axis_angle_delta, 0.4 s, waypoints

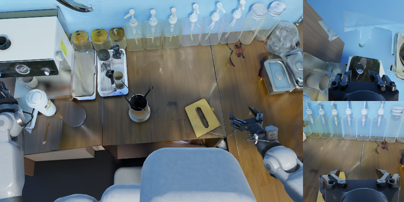R 417 -339 220, 79 20 -58, 23 -97 -1, 89. L 542 675 280, 79 49 -36, 30 20 93, 45. Camera 31 17 1312, 37 1 -93, 0 -100 -1

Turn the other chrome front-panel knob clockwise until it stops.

left position: 2.7 1.8 -1.2; rotation: -0.19 -0.29 -0.94 3.2; gripper: 3.8
